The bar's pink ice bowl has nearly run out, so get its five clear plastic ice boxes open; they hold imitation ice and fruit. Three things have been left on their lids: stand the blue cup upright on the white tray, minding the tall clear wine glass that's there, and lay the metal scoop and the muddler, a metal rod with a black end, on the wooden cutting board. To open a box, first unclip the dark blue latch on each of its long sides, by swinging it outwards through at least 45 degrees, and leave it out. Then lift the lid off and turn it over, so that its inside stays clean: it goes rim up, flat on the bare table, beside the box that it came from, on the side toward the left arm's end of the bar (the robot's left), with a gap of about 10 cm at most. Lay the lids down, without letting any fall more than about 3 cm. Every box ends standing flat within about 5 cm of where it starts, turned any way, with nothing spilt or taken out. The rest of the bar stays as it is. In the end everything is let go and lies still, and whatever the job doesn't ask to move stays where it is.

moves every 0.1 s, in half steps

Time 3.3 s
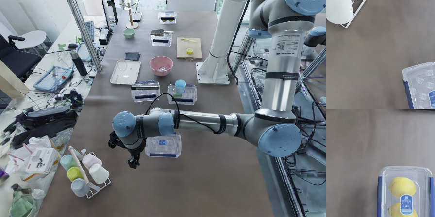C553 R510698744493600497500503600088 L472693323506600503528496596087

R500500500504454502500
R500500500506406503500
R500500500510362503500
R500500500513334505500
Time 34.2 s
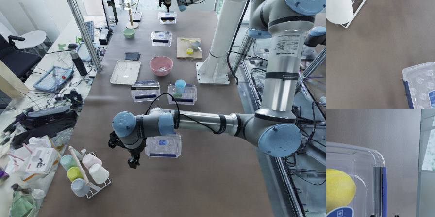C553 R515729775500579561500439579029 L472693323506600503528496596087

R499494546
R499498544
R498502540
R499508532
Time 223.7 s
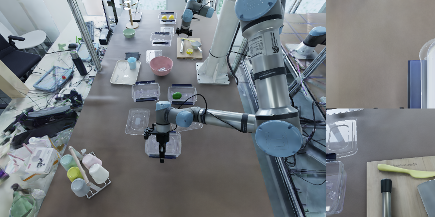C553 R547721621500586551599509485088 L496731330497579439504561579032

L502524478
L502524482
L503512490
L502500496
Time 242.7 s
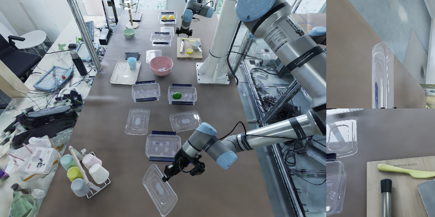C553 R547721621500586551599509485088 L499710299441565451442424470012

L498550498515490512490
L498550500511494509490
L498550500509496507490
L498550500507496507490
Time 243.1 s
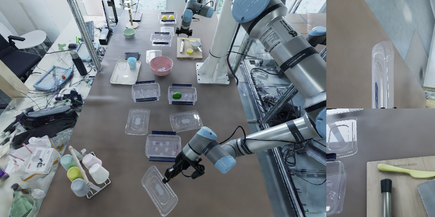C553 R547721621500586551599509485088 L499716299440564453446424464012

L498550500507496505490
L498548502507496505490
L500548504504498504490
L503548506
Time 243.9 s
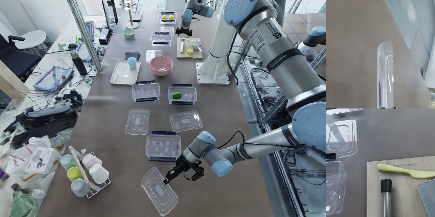C553 R547721621500586551599509485088 L501727300439564454449424461011

L524538516
L524540516
L522540516
L522540514
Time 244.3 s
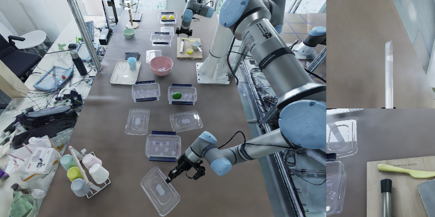C553 R547721621500586551599509485088 L503732303439564454449424461010

L519542512
L517542512
L515544508
L513546509
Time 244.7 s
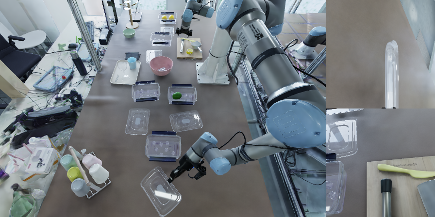C553 R547721621500586551599509485088 L505736304439564454449423461009

L509548509
L507548509
L507550509
L505550508
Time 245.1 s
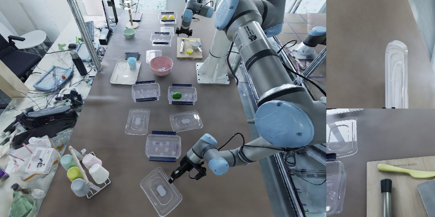C553 R547721621500586551599509485088 L507742304439564453449423461008

L505550508
L503546508
L503530506500500500525
L503516506500500500525
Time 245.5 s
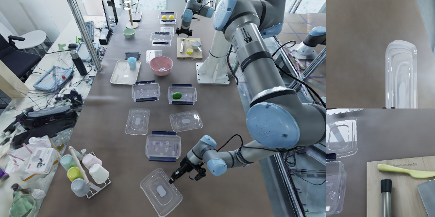C553 R547721621500586551599509485088 L507747305439564453449423461007

L503504506500500500525
L503498508500500500525
L511494513500500500520
L520492516
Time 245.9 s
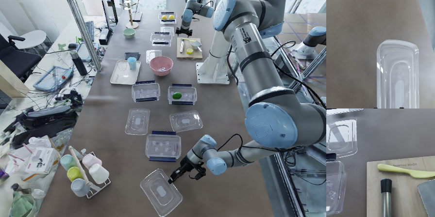C553 R547721621500586551599509485088 L508747306439564453449424461032

L522480516
L520472516
L517464512
L511458509500500500540
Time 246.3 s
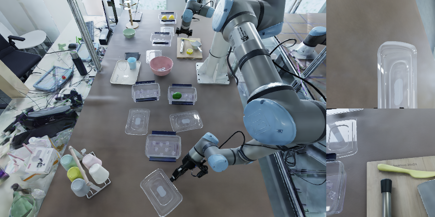C553 R547721621500586551599509485088 L510744308439564453449423461032

L507454505500500500540
L504452504500500500540
L502450502500500500540
L500450500500500500540
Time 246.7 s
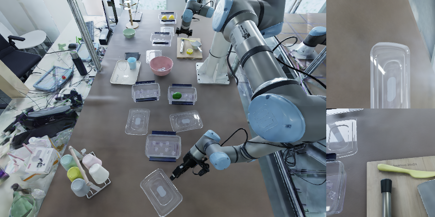C553 R547721621500586551599509485088 L511739308439564453449424461063

L500452500500500500532
L500452500500500500517
L500452500500500500516
L500452500500500500511
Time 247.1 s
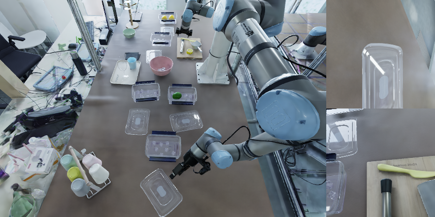C553 R547721621500586551599509485088 L511734308439564453449424461085

L500452500
L500456500
L500456500
L500456500
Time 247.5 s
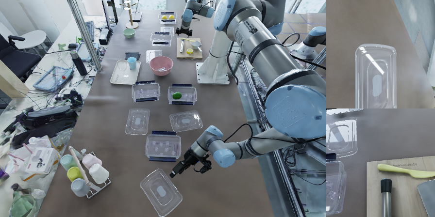C553 R547721621500586551599509485088 L511728308439564453449424461088

L500462500
L500464500
L500468500
L500474498
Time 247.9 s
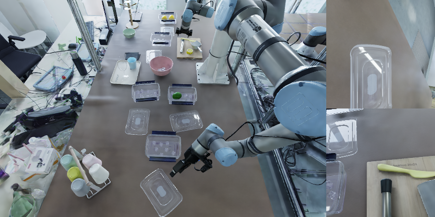C553 R547721621500586551599509485088 L511723308439564453449424461088

L500480498
L500488500
L500492500
L500496500
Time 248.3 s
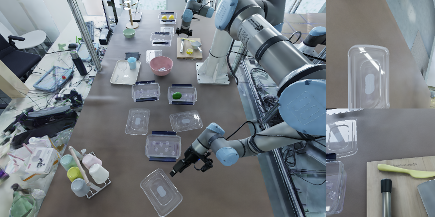C553 R547721621500586551599509485088 L511721308439564453449424461088

hold
hold
hold
hold
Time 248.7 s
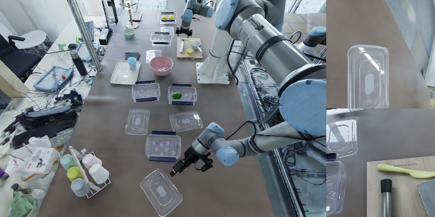C553 R547721621500586551599509485088 L511721308439564453449424461088

hold
hold
hold
hold
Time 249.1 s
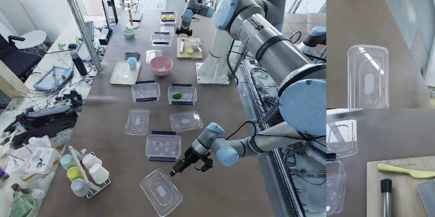C553 R547721621500586551599509485088 L511721308439564453449424461088

hold
hold
hold
hold
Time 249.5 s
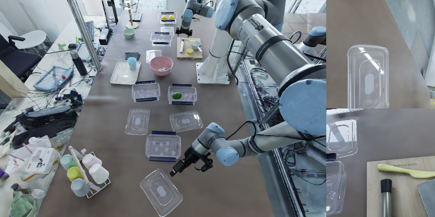C553 R547721621500586551599509485088 L511721308439564453449424461088

done
